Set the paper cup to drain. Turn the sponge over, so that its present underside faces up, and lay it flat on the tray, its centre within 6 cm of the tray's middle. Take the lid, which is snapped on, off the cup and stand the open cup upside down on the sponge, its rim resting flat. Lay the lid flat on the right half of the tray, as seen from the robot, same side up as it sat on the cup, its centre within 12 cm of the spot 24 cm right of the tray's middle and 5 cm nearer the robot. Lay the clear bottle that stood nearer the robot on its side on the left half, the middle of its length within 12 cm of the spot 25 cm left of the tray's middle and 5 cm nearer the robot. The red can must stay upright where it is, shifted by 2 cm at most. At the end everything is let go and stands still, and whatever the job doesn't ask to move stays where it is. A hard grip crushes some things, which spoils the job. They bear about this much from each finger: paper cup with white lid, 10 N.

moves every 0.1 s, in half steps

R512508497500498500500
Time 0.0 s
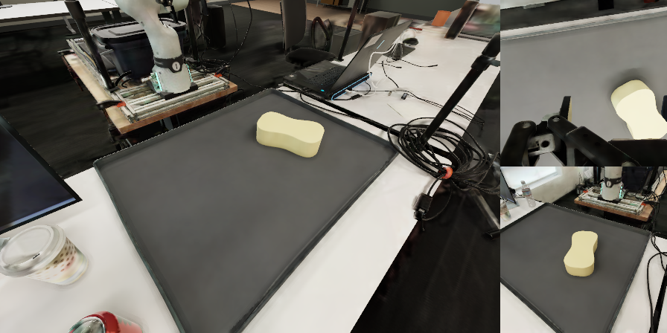C546 R462533420513599499582489557089e385458520

R523516492500494502500
R552538484499488502500
R576556475499482504500
R605580467499474506500
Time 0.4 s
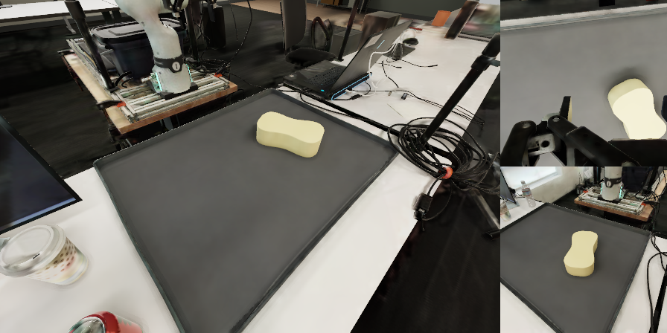C546 R468538418512599498579491561089e388454514

R624598460502470508500
R637606455502468510500
R644608449502466510500
R649608446504466509500
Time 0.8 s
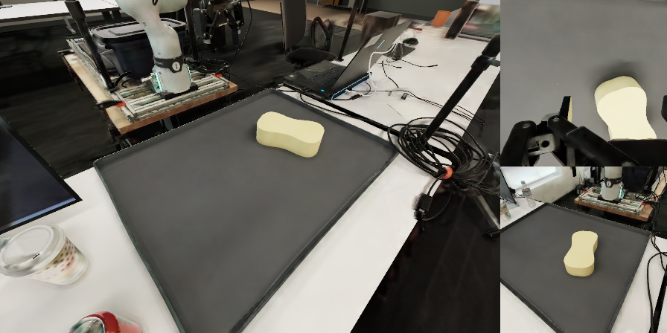C546 R486552413508600498569495573089e403444496

R651610445504466509500
R651610443504466509500
R653610443502466508500
R650610441502466508500
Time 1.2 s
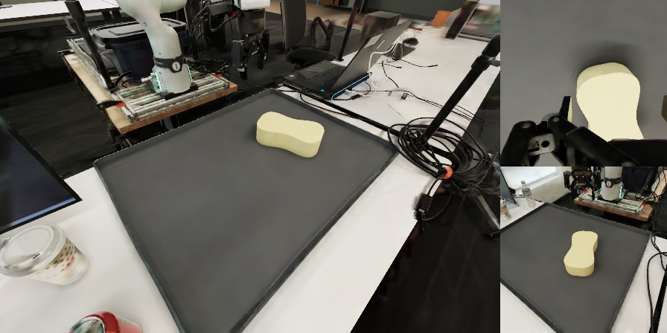C546 R507568408504600501556497583089e425443475

R648610440500466508500
R638608442500470508500
R632608444498474507500
R613596450499480504500
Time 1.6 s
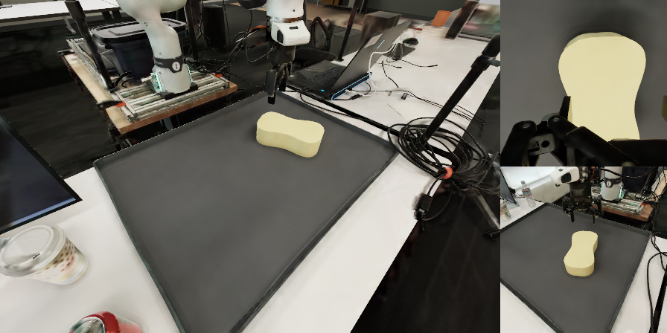C546 R526583402501600501545498589089e445450459

R598586456499486502500
R574564464498490500500
R554544468498494500500
R534522478
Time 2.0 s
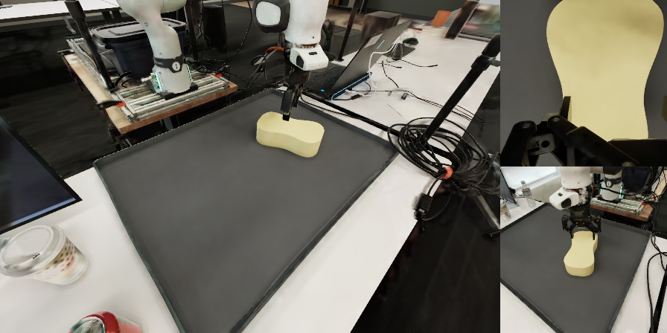C546 R536594398500600502542498591089e456458451

R519508483
R510500489
R504496493
R501496496
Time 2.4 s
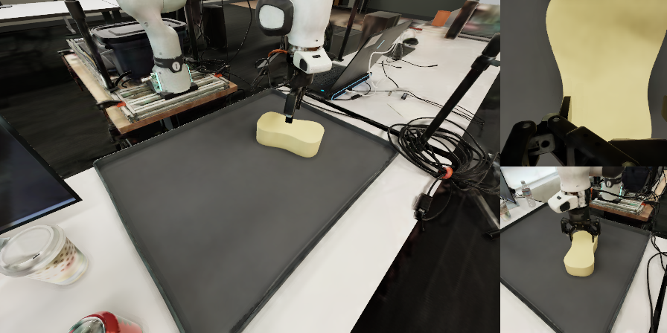C546 R538594397500600502541498591089e457460450

R501496496
hold
hold
hold
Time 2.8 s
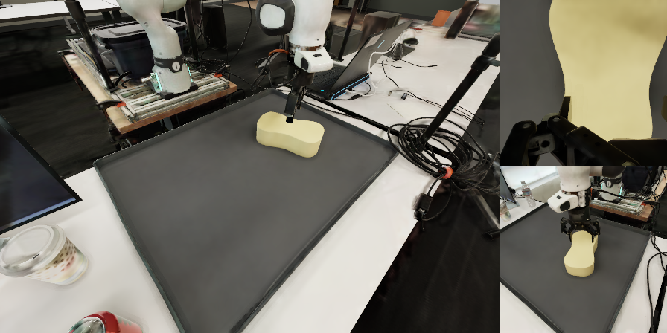C546 R538594396500600501540499591089e458460450

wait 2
R496510501
R496520499
R494540499
R491556498
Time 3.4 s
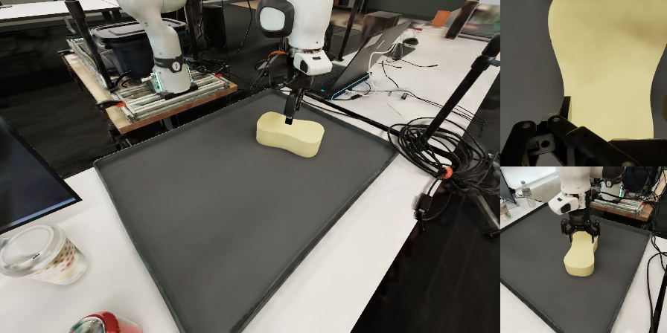C546 R538597396499600501540499592089e458461449

R495566495
R496568493
R496564493
R498556492
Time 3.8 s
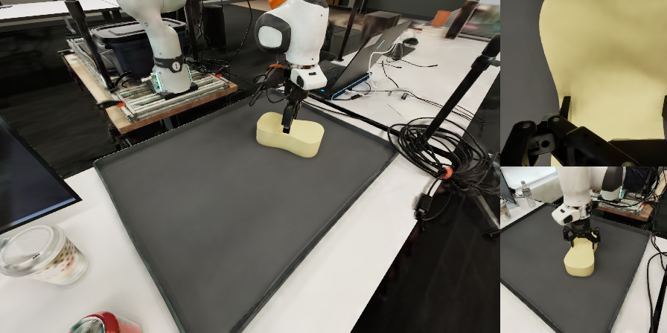C546 R537606397499600502540499592089e462465447

R500542492
R500534492
R500526492
R500520492
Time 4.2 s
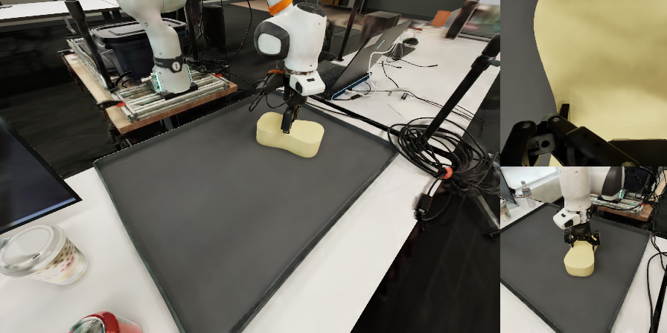C546 R537609397499600502540499592089e463466445

R500518492498502499460
R500516492498502499460
R500518492498502499460
R499518496498502500463
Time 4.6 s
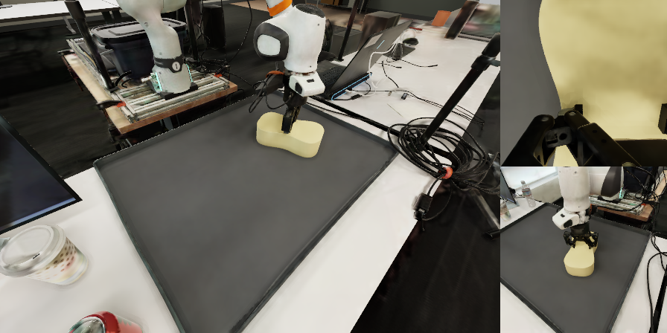C546 R537609396500600501540499592064e463467445

R500516500500500500473
R499512504500500500480
R499508502500500500480
R499506502500500500480
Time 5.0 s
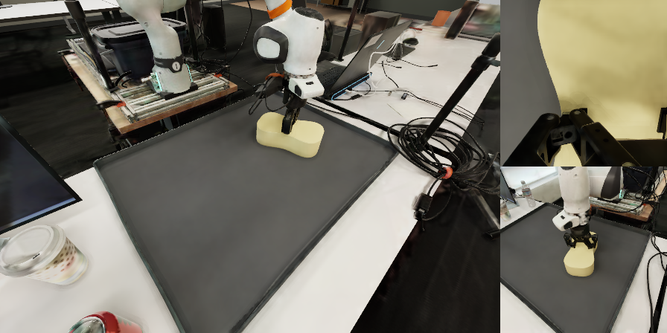C546 R537611395500600501540499592060e463467445

R499494502
R499484502
R499456502
R499428504
R499402504
R499384504
R495394505
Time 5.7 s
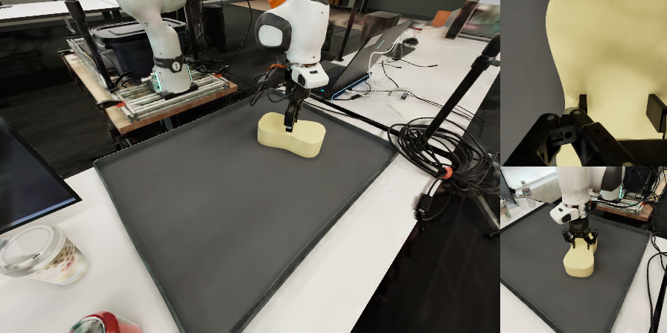C546 R538602394500600500540500592060e461464447

R492408508
R487432513
R485450516
R485460516
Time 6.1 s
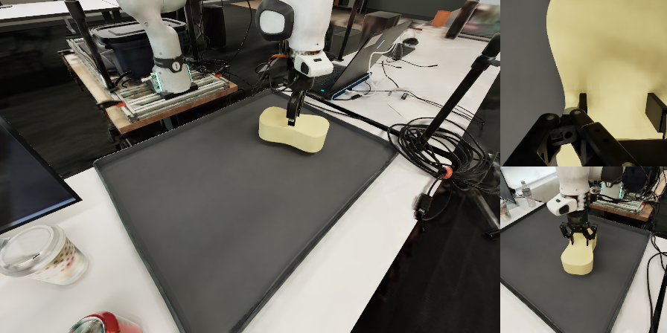C546 R539597394501600499540501592060e459461449

R485464516
R485466516
R487466513
R490474511
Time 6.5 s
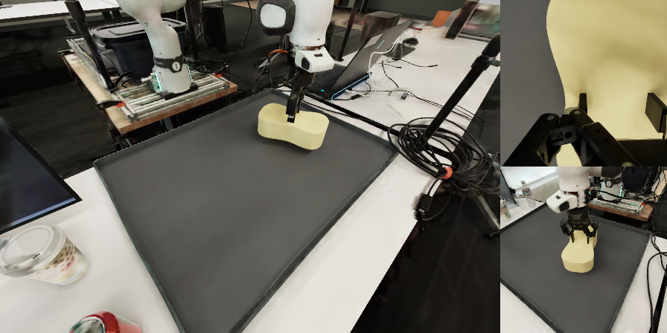C546 R538593395499600500540501592060e457460450

R490486509
R491498506
R495506503
R498506500
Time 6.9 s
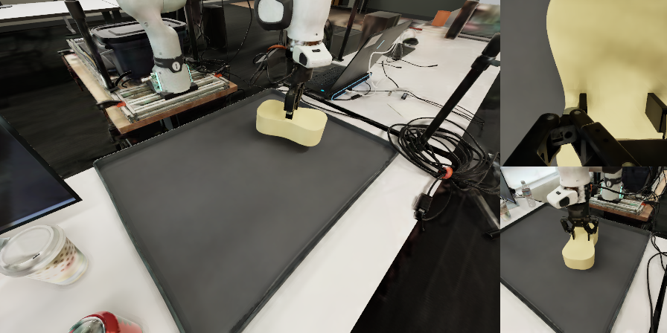C546 R536592396499600501540500591060e456458451

R503504497
R507502496
R507502496
R507502496
R507502494
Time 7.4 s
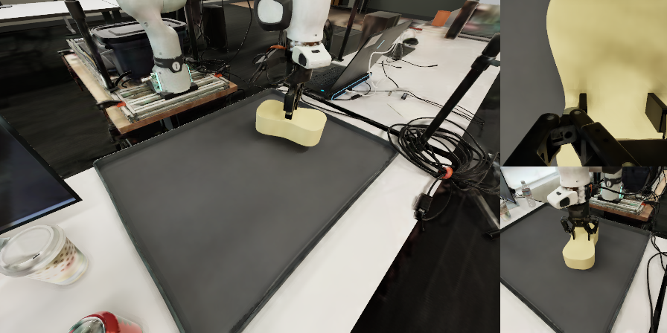C546 R536592396499600501540499592060e456458451

R507502494
R507502494
R507502494
R505502495
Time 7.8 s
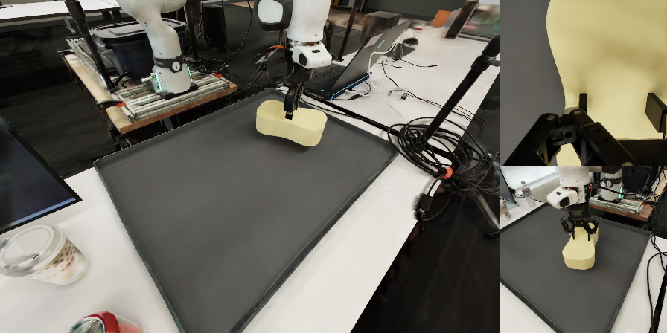C546 R537592396500600501540499592060e456458451

R505502497
R503504497
R503504497
R503504497
R499502494495502503490
R494500491492504508490
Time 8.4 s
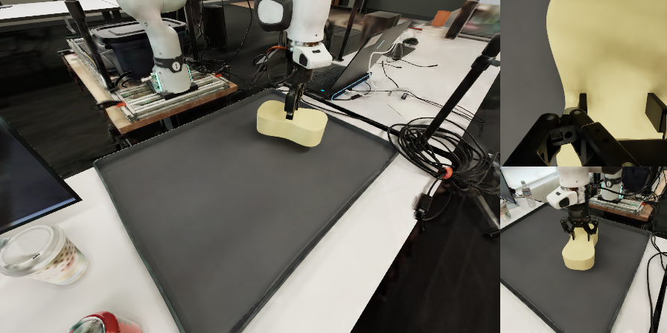C546 R537592396500600501540500592060e456458451

R483498481479508515490
R473494474467512524490
R463492468455516534490
R457488467446520540490
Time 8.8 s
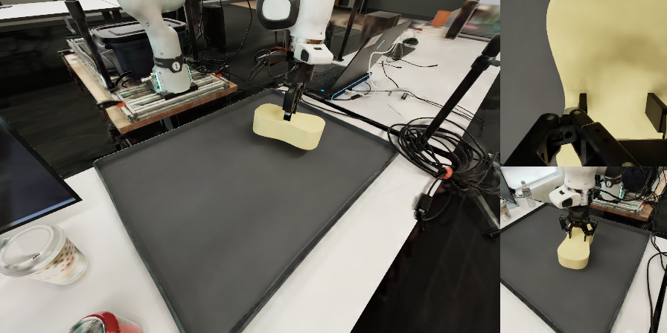C546 R533592392489598486542518589060e459459454

R452484462441522545490
R450480454437524546490
R448482447435526546490
R449486440433526545490
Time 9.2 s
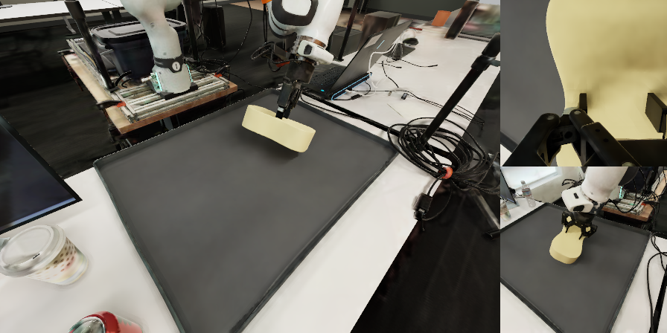C546 R526591387466586462543550575060e465462459

R450492438431524545490
R452496436431522545490
R455500435428520544490
R457500432426520544490
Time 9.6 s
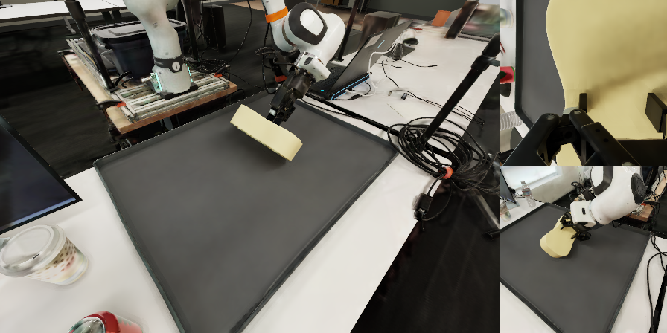C546 R516593380443562446534578553060e476471462

R462502435428518542490
R469502438431516539490
R481506447442512532490
R491508455449508527490
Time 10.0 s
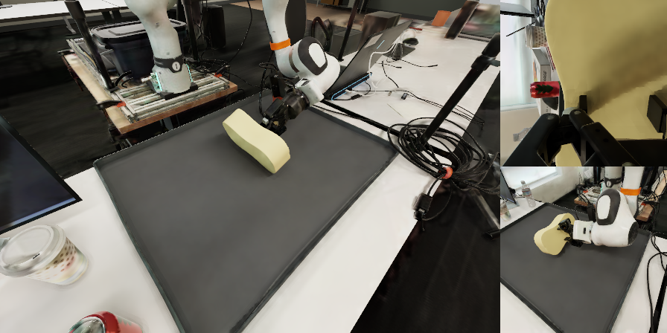C546 R509598374429535439521593529060e488487464

R505506468461504518490
R513506476470500511490
R521504485479496505490
R526504488484496500490
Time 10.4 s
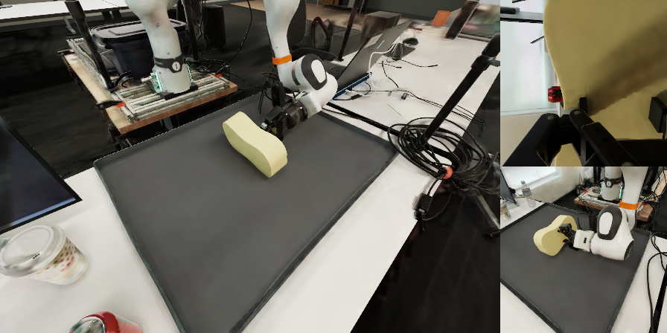C546 R508600373425523438515597519060e492497464

R528504489487494497490
R528504489489494497490
R526504488491494496490
R524504488491494496490
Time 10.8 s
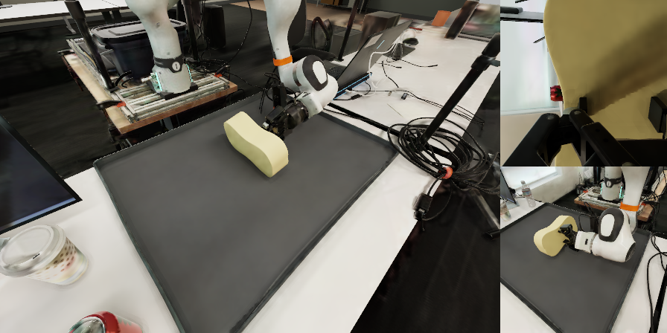C546 R508600373425522438514597518060e493498465

R521504487491494496490
R520504487491494496490
R520504487491494496490
R520504487493494496490
R520504487493494496490
R520504487493494496490
R520504489493494496490
R520504487493494496490
R520504487493494496490
R520504487493494496490
R520504487493494496490
R525504492493494496490
R528504495493494496490
R530504497493494496514
R531504499493496496500
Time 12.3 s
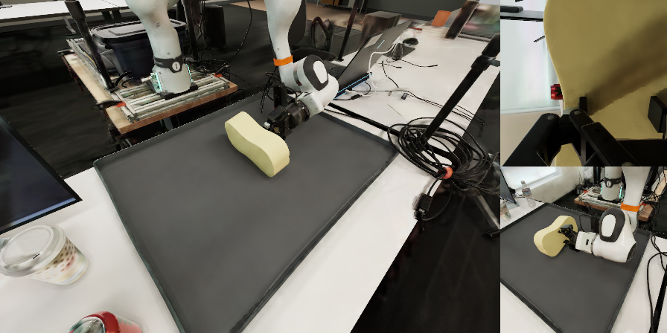C546 R510600373425522437514597517064e493499465

R531504501493496496512
R527502502493496496506
R521494503496498493500
R518488506500498490500
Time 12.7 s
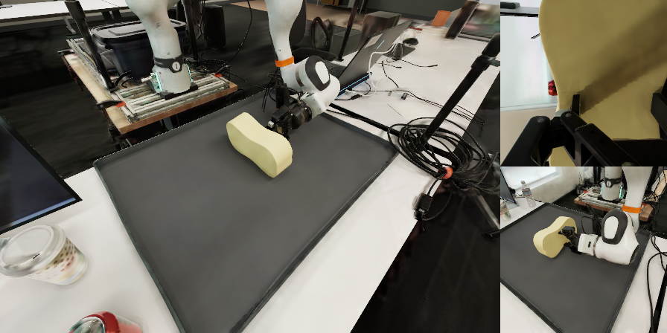C546 R513602374426523436515597518073e493500465

R520478507509500479506
R518468508517500469506
R512452507531500458505
R499436506541500449500
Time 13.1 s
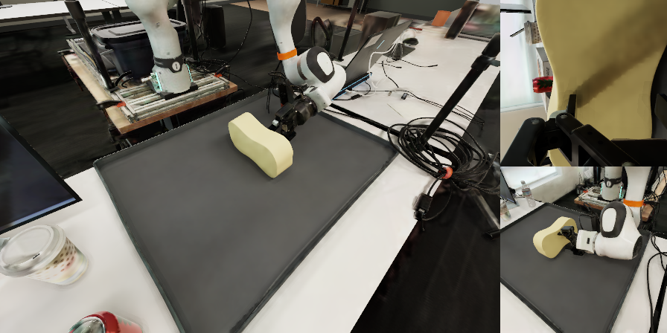C546 R518601374431538439528592526079e490493464

R483424506548502443500
R471416509551502440500
R462422511553500440500
R457430517553500440500
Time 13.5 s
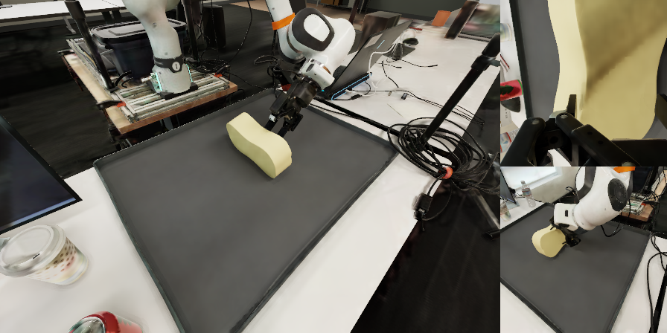C546 R518593370446571454553571547079e476473457

R455446517551500440510
R455460517551498440510
R456474515550498441508
R458482512550498443500
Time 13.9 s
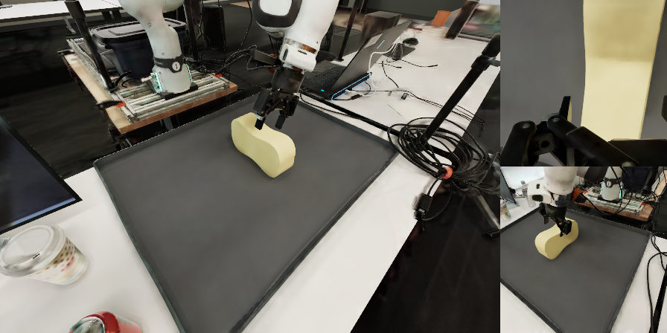C546 R514588368472593478570536562089e459460451

R461486509543498448500
R465488510538498454500
R475488514527498465500
R481490517521498474500
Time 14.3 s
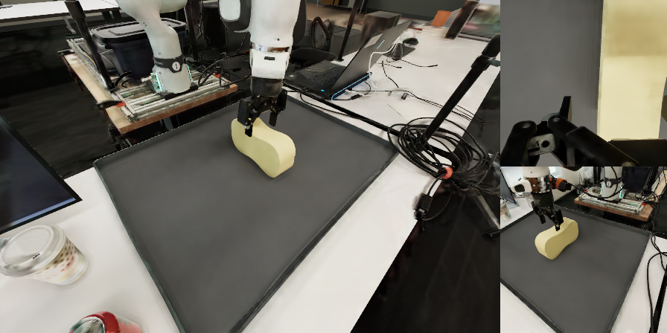C546 R509588366495600497575505566089e450457446

R489490523511498485500
R493490524506498492500
R496490526
R493490524
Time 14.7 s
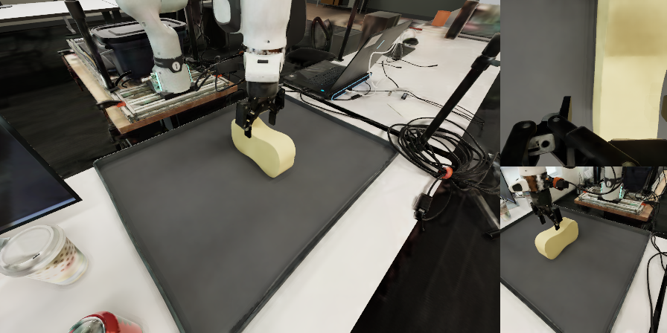C546 R510588366500600501575500566089e448457445

R491490523
R488490519
R490490517
R491492513
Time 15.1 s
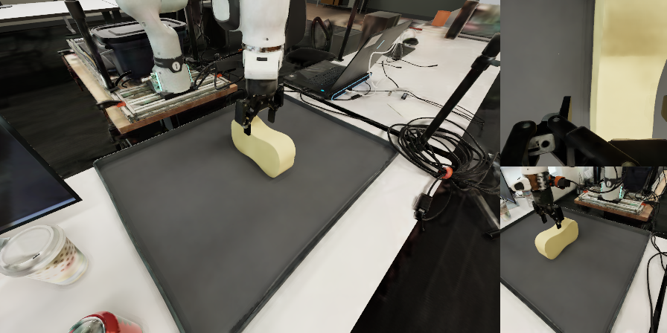C546 R509587369500600501575499566089e447456446

R495496505
hold
hold
R501504498
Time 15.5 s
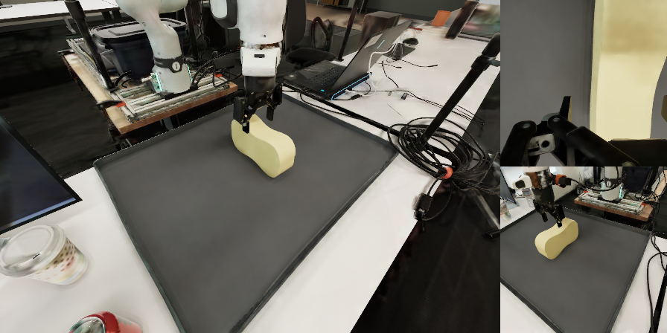C546 R508586369500600501575499566089e446455447

R503504497
R503502497
R503502497
R501502498
R501502496
R501502496
R501502496
R506508501
R512514505498502500500
R517528512498504500500
R521542518500506502500
R517556519500508502500
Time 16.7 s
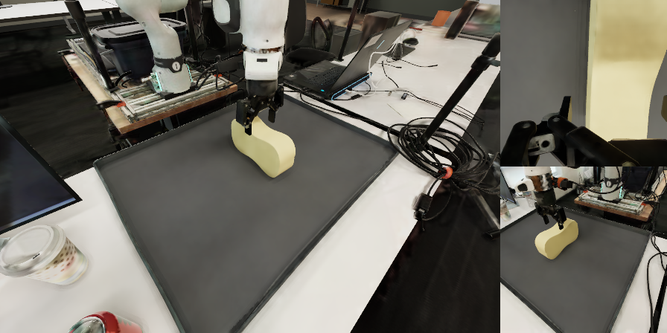C546 R510589371501600501575499566089e448456446

R513564513500508502500
R510556508499508502500
R505546505499506502500
R505526505498506500500
